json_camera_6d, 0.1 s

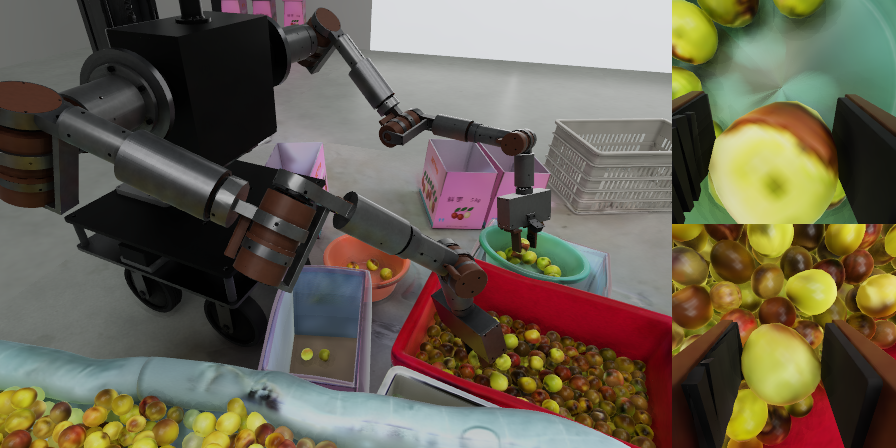R 295 269 853, 38 76 52, 42 36 -83, 34. L 514 57 1122, 12 96 25, -92 20 -34, 45. Base. Camera 952, 0 -83 -56
{"right": {"position": [0.295, 0.269, 0.853], "rotation": [0.822, -0.538, 0.184, 0.421, 0.357, -0.834], "gripper": 0.034}, "left": {"position": [0.514, 0.057, 1.122], "rotation": [0.377, 0.189, -0.907, -0.919, 0.198, -0.341], "gripper": 0.045}, "base": [0.000, 0.000, 0.000]}

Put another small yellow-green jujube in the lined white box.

{"right": {"position": [0.288, 0.263, 0.853], "rotation": [0.834, -0.522, 0.177, 0.410, 0.374, -0.832], "gripper": 0.028}, "left": {"position": [0.509, 0.047, 1.119], "rotation": [0.380, 0.193, -0.905, -0.918, 0.195, -0.344], "gripper": 0.039}, "base": [0.000, 0.000, 0.000]}
